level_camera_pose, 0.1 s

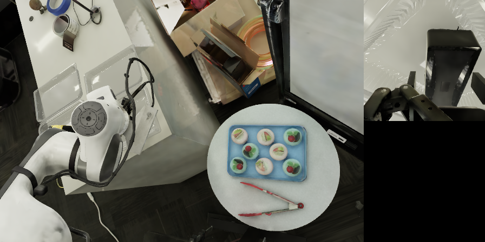R -481 693 160, -38 91 17, -41 0 -91, 74. Camera 717, -37 91 19, 93 38 0
R380673290462591517459500409074

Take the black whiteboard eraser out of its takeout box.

R380673290462591517459500409070
